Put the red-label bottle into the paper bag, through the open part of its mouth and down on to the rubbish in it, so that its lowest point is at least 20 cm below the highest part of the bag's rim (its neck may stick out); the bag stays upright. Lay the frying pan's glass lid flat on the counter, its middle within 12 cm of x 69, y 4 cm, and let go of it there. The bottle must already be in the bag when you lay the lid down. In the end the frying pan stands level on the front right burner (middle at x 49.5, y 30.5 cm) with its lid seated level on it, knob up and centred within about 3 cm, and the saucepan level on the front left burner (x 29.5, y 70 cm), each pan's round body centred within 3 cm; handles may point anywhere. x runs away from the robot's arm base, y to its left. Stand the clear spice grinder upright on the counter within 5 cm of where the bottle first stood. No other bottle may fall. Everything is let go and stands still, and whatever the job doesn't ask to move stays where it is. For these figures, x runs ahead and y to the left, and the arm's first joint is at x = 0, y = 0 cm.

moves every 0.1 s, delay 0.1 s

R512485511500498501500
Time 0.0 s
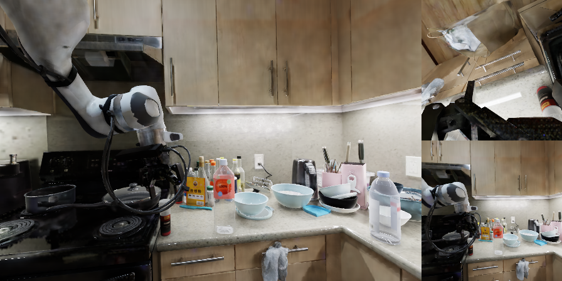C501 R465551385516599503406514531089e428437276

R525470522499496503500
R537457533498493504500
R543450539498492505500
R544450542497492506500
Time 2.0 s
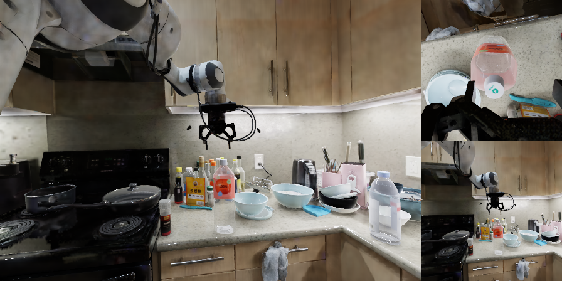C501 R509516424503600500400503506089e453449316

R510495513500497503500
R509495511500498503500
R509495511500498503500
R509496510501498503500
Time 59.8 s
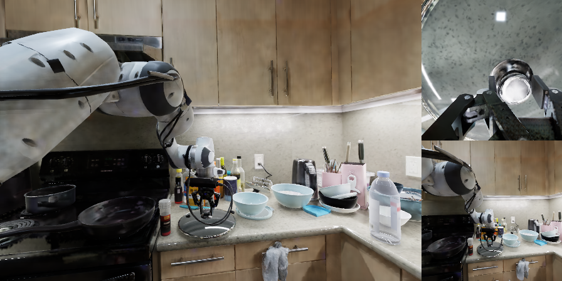C501 R494588446501600500404501529046e460474340

R495414497
R494416498
R493419499
R488422499
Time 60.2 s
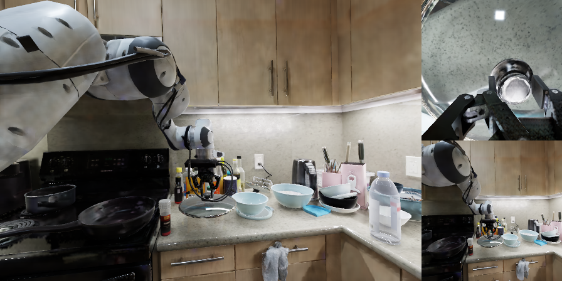C501 R496567445503600499404503529046e458466335

R483424498500499503490
R468439495500501504490
R456453491500503504490
R448465488500505504490
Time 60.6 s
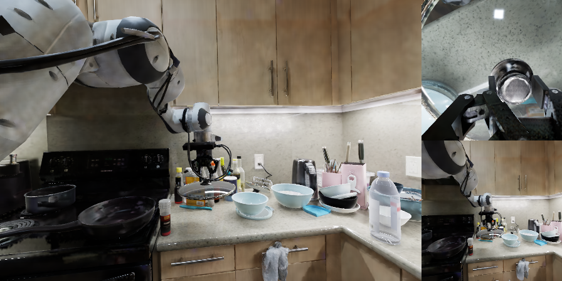C501 R493550444504600499405504530046e455461331

R442476484500505504490
R441481481500505504490
R441483480501506504490
R456484485502504504490
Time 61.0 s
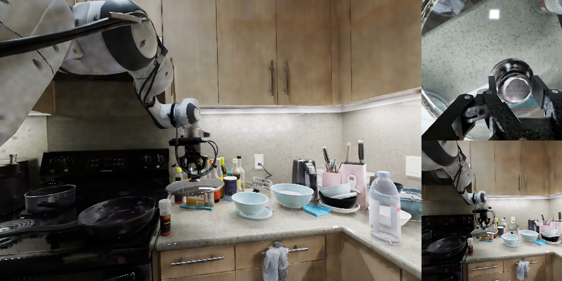C501 R480547441503600498407504535046e450456327

R457484485502504503490
R455484485502504503490
R449484484502505503490
R457483488502504503490
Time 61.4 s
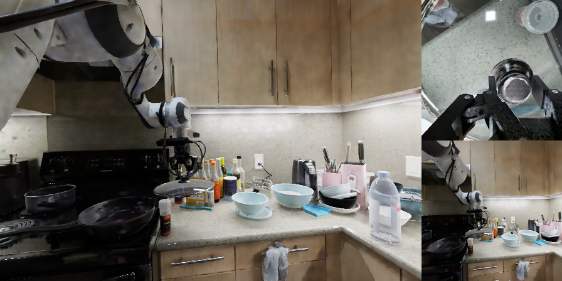C501 R469547437503600497408504540046e446452323

R455483487503504503490
R454483487503504503490
R449483485503505504490
R458483488502504504490
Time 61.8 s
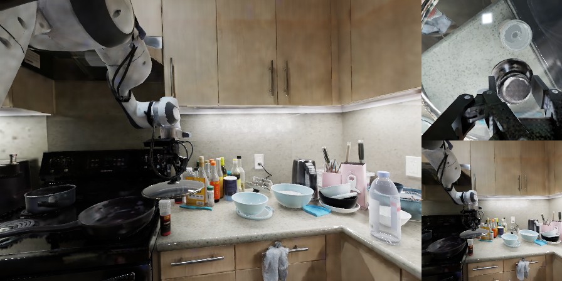C501 R458547434503600498410504544046e443449319

R456483487502504503490
R454483487502504503490
R449483486502505503490
R458483489502503503490
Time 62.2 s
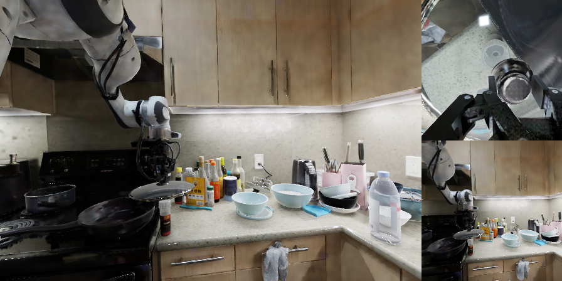C501 R447547430503600498413504549046e439446316

R456483489502504503490
R454483488502504503490
R449483486502505503490
R458483489502504503490
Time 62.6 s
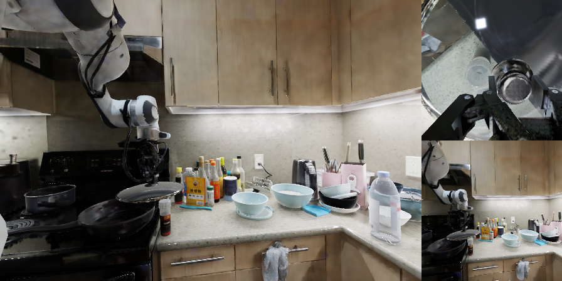C501 R436547427503600498415504552046e436445313

R456483488502504503490
R455483488502504503490
R449483487502505504490
R458483490502504504490
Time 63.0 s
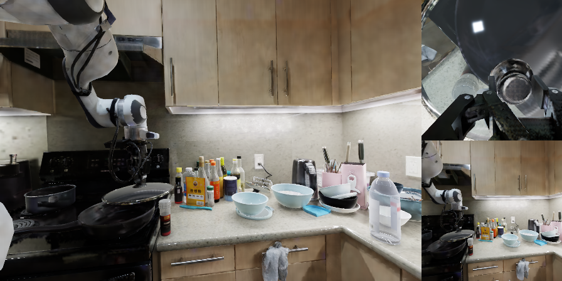C501 R425547423503600498417504556046e434443310

R459492489502504503490
R461501489502506503490
R461507489501506503490
R468503492501505503490
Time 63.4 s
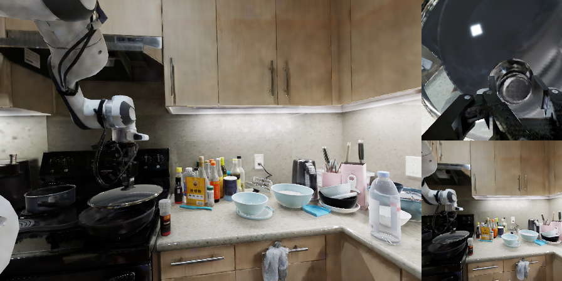C501 R415549420502600498421503561046e432443308

R477504496501503503490
R485505501502503502490
R490507503501503502490
R491507504501502502490
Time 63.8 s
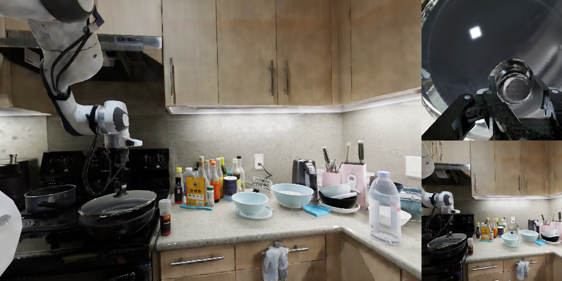C501 R410554417502600499423502564046e431443308

R491505506
R491502507
R492500507501501501490
R492499507
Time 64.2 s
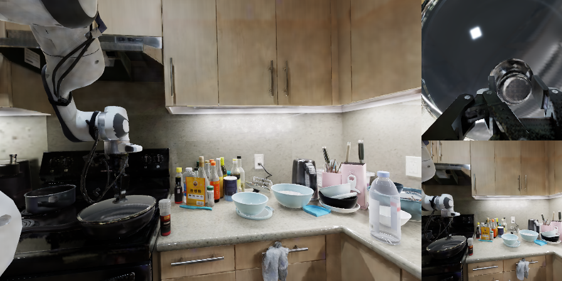C501 R410559416501600498425502566046e431443310

R492498507
R492498507
R493496506
R493496506
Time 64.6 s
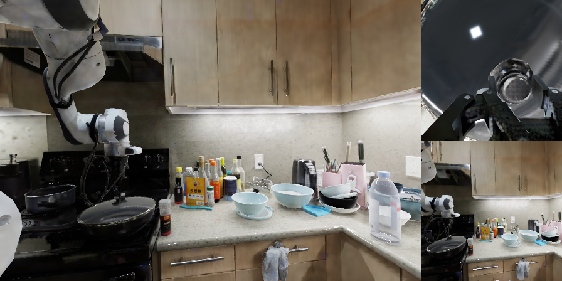C501 R410561417501600499426501567046e431444311

R493496505
R493496505
R493496505
R493496505
R493496505
R494496505
R495496505
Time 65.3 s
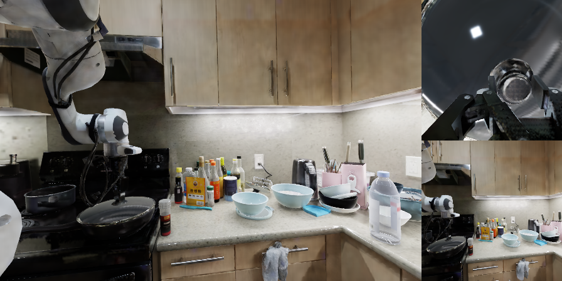C501 R409561417501600499425501566046e431444311

R496496504
R498496503
R500497502
R502497500
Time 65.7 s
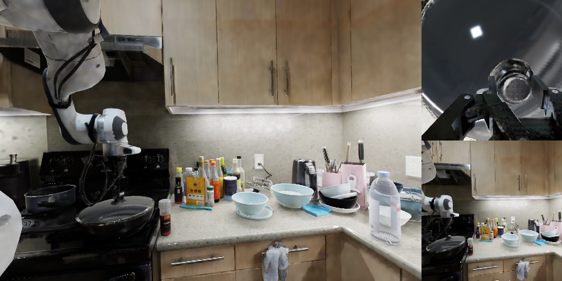C501 R407561418500600500425500566046e431444312

R503498498
R503499497
R503499497
R503499498
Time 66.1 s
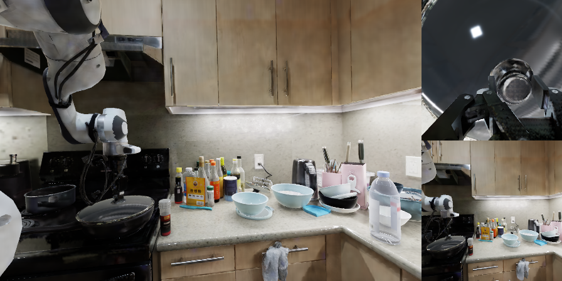C501 R407560419500600500425500566046e431444312

R502499498
R502499499
hold
hold
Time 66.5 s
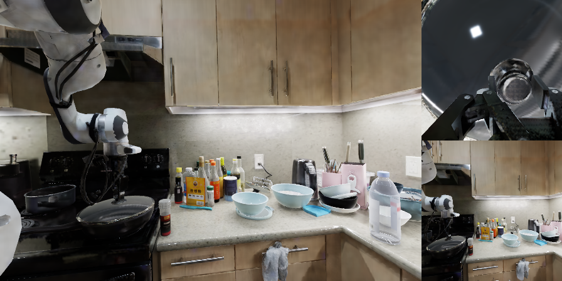C501 R408561418500600499425501566046e431444312

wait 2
R499499499500500501525
R499499499500500501525
R499499499500500501525
R499501497500500501518
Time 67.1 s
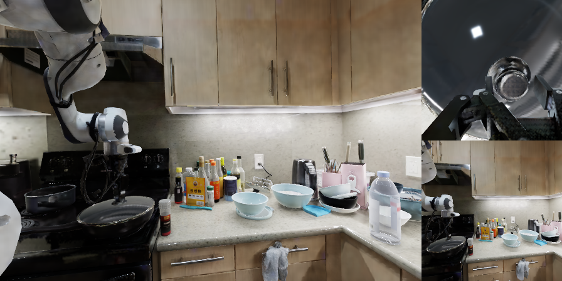C501 R408559419500600500425500567057e431444312

R499506495499500501509
R499509495
R499509495
R499507497
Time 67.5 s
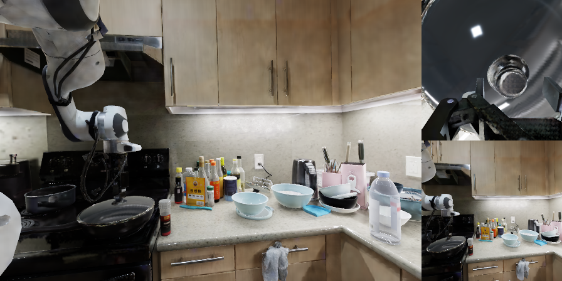C501 R408559419500600500426500567071e431444311

R499505500
R499503502
R499502503
R499501503
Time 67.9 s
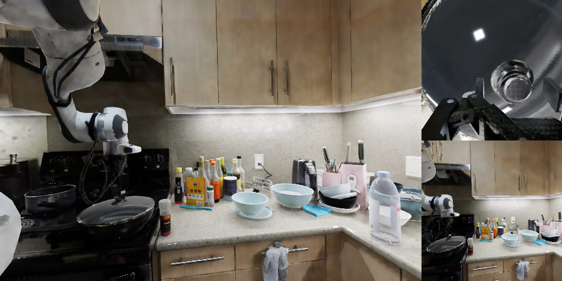C501 R408560417500600499425501567071e431444311

R500480504503503498500
R500460503504505495500
R512453503507510491500
R524452501509514486500
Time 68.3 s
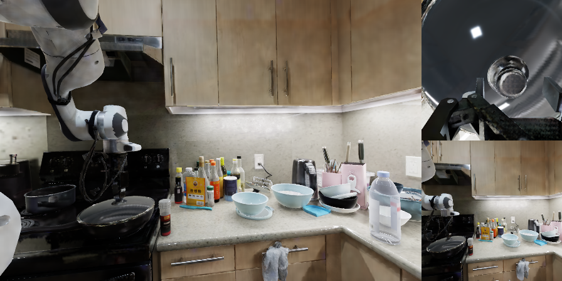C501 R408556419500600501427499568071e431443310

R539468498509515484508
R548484497509515484508
R550497496507514486506
R552502498508514487505
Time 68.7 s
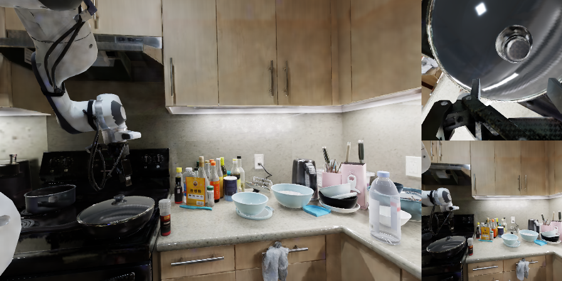C501 R416547420513599509436501577079e431441304

R551503500509513487505
R548502500509512488505
R535499499508509491500
R529497499507508492505
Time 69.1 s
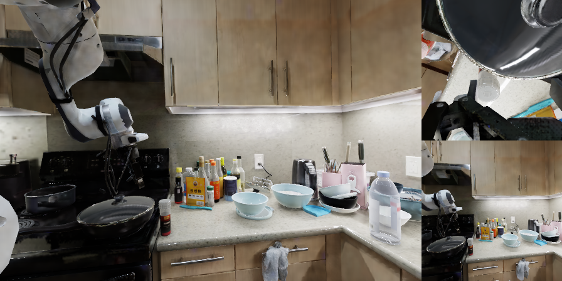C501 R430550421524596512445503584084e432441303

R526495499507507492505
R525494499506506492505
R523495499506506493500
R520495499505505494500
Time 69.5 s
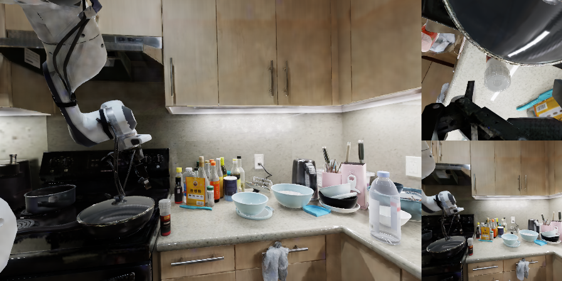C501 R437551421529594515451502587089e432441303

R518495500505504494500
R516494500505504494500
R516494500505504495500
R515495500505504495500
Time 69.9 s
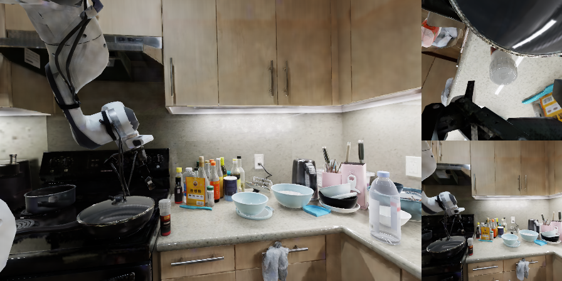C501 R441551421533593516454502589089e433441303

R514495500504503495500
R511495500504502496500
R508494500503502496500
R507494500503501497500
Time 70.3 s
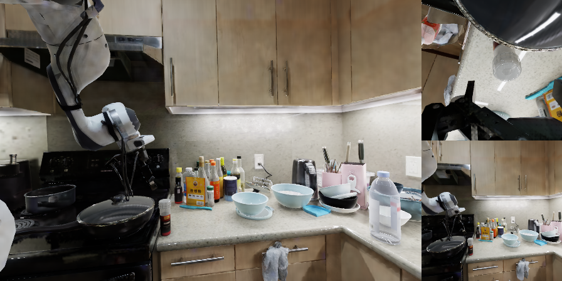C501 R443552421535592516455501590089e433441303

R506494500503501497500
R506494500503501497500
R506494500503501497500
R505494500502501497500
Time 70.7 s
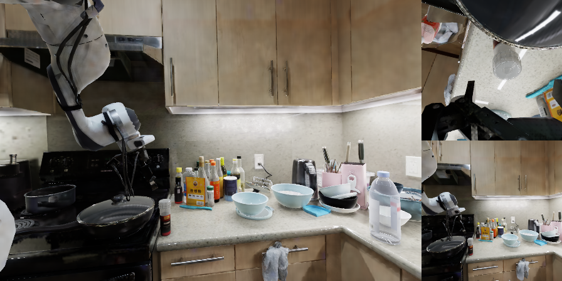C501 R444551422536592517456501590089e433441303

R503495499
R500497499
hold
hold
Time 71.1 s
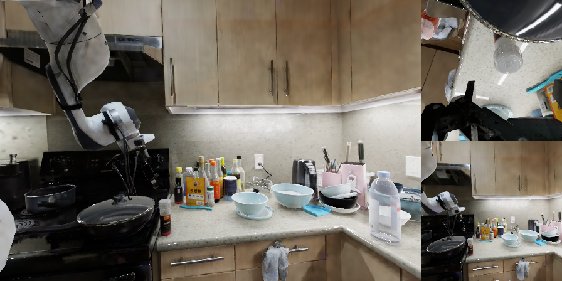C501 R445550422538591518457500590089e433440302

hold
hold
hold
hold
